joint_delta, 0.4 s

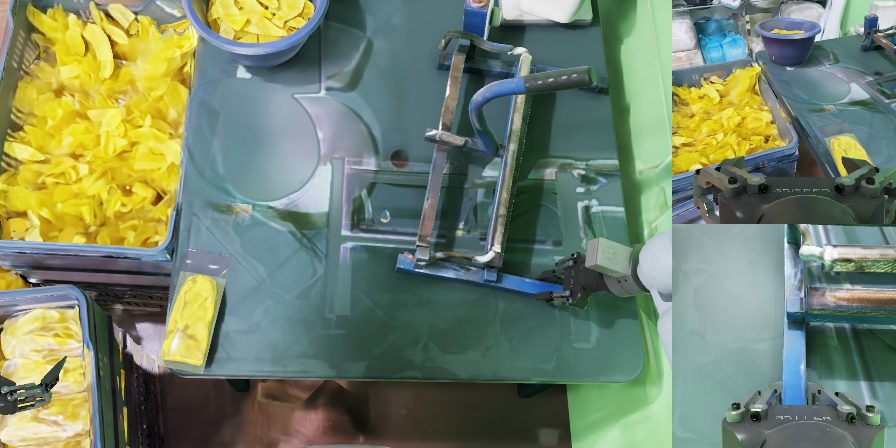R joints -45 34 2 77 0 -6 -67, 416 -345 20, 9 43 -90, 98 -22 -1, 26. L joints 97 -69 -88 -114 -9 27 72, 303 447 223, 74 -32 -58, -41 -91 -1, 103. Camera 115 14 1306, 32 -1 -95, -2 -100 0

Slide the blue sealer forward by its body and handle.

R482504508547510445523474
